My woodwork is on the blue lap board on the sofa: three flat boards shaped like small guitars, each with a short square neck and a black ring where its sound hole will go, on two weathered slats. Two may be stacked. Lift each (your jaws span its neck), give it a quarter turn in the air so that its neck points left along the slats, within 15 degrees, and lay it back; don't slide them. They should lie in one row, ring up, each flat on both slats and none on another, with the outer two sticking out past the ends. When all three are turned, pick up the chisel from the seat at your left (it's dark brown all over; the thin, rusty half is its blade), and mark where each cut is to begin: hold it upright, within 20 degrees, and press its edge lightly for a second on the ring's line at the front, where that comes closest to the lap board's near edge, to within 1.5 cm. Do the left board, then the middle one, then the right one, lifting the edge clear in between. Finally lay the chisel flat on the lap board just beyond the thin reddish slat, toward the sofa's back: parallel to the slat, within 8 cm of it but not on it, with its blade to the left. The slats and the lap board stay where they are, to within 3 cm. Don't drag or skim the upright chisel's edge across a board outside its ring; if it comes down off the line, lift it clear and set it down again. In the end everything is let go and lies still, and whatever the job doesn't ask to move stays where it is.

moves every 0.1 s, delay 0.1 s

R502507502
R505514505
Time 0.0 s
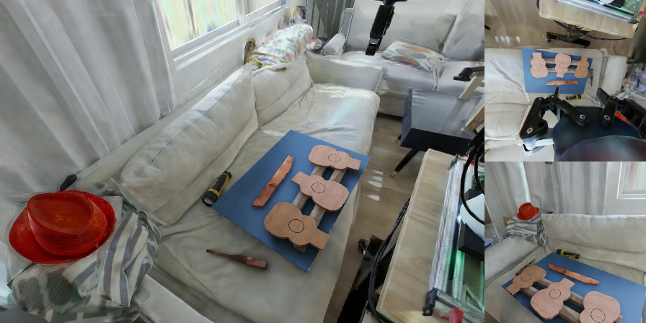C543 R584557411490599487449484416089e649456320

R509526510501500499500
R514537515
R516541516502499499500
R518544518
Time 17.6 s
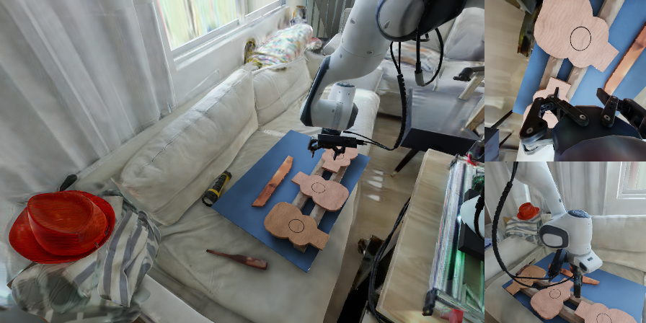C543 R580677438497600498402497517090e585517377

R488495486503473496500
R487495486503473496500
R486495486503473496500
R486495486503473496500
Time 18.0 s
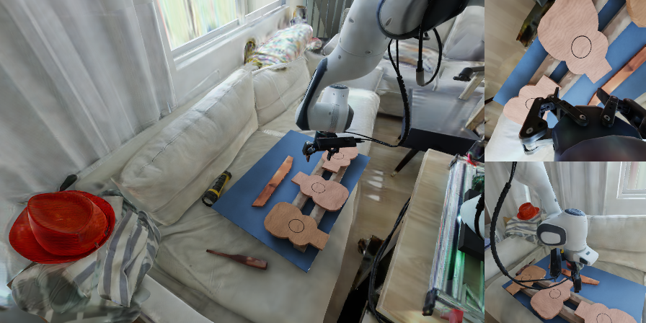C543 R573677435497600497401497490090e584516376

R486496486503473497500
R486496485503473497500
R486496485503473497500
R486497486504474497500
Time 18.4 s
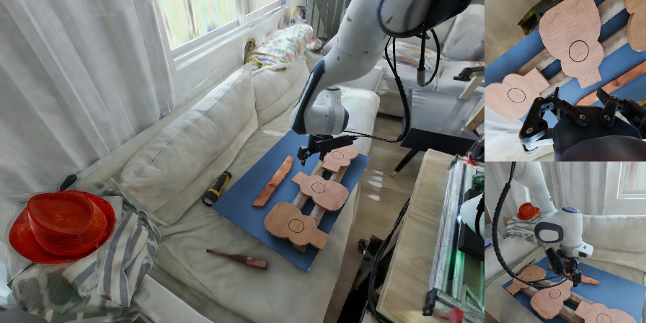C543 R566677431497600497407496464090e583516375

R488497487504476497500
R492497488504481497500
R495497490503484497500
R497497491503486497500
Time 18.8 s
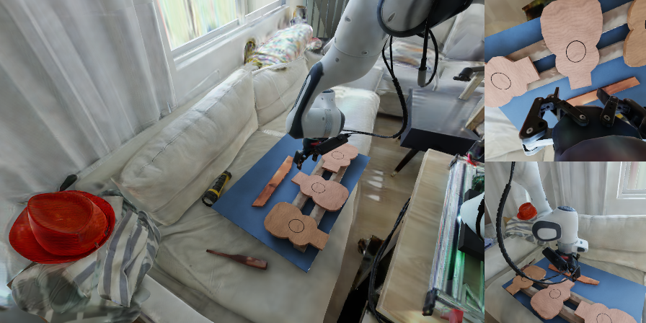C543 R560677428497600497418496444090e582516374

R498497493503487497500
R499497493503489497500
R500498494503490497500
R499498493503491497500
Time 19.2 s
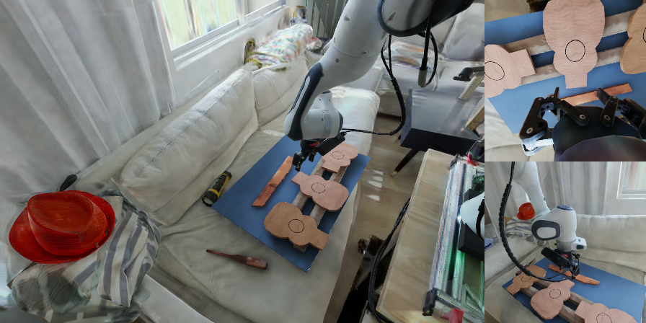C543 R557676426497600497425496434090e581515373

R498498493503491497500
R500498495503493497500
R502498496503496497500
R505499497503497497500
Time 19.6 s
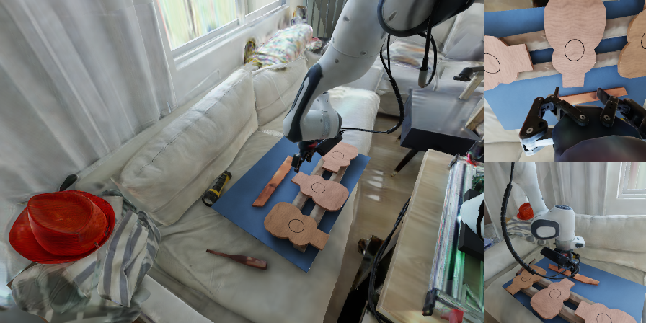C543 R555676425498600497430496429090e580515372

R506499498503498497500
R507499498503499497500
R507499499503499497500
R506499498503500497500
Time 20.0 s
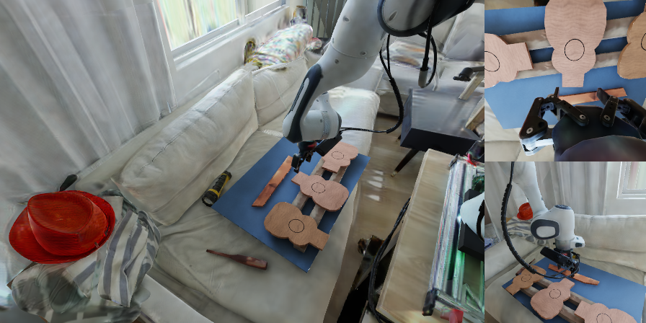C543 R555676425498600498431497427090e580515372

R505499498502500498500
R504498499
R502498500
R502498502
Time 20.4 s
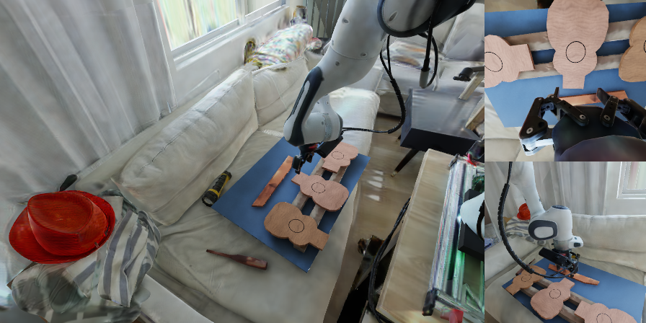C543 R556676424500600500432500426090e580515371

R501499502
hold
hold
hold
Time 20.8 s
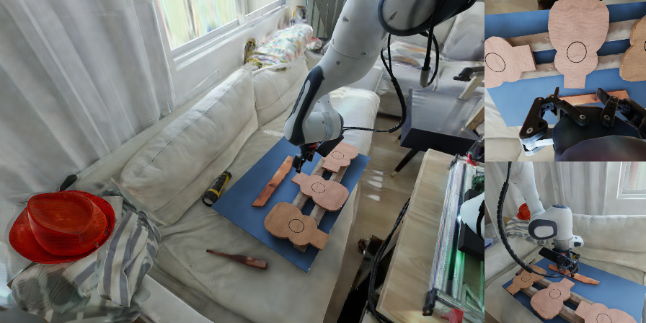C543 R557676425500600500432500427090e580515371

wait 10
R499513498
R499525498
R499535499
R499540503
R497540507
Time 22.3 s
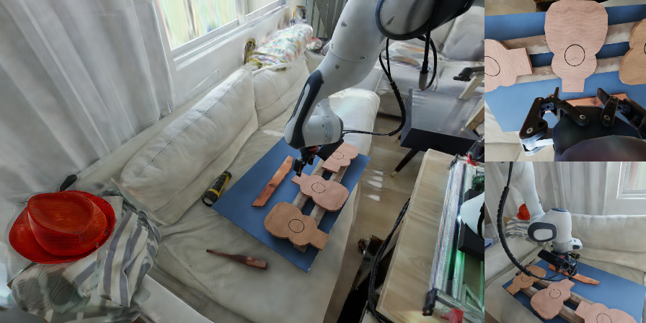C543 R557680422501600498432499427090e579517372

R496535509
R495528510503500501500
R494523511503500501500
R494519511503500501500
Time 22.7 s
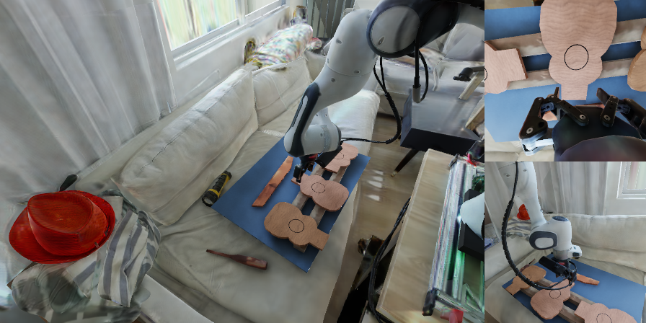C543 R558688421501600497432499427090e579525374

R494517510503500501500
R495517510503501501500
R496517509503501501500
R496517509503501501500
